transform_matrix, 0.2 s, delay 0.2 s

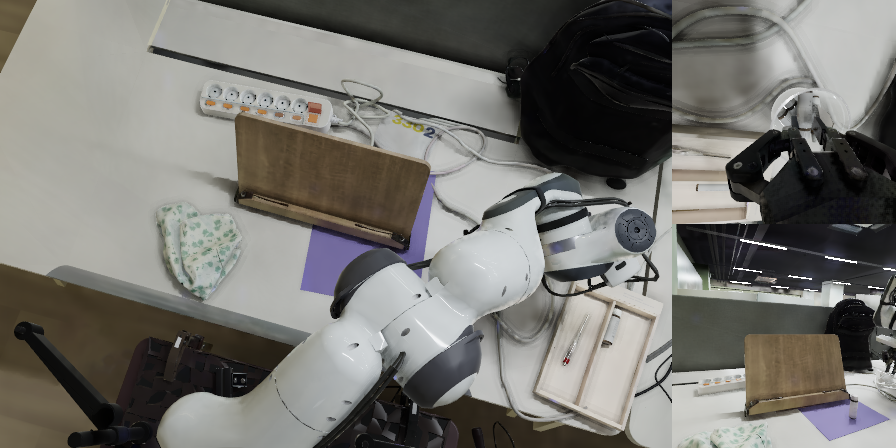R 569 -500 76, 19 0 -98, 98 3 19, 27. Camera 119 -118 1322, 29 8 -96, 26 -97 0
matrix: -0.034 0.981 0.193 0.569 0.999 0.035 0.002 -0.500 -0.005 0.193 -0.981 0.076; gripper: 0.027

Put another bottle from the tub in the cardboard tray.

matrix: -0.061 0.977 0.202 0.578 0.998 0.061 0.008 -0.500 -0.005 0.202 -0.979 0.050; gripper: 0.028
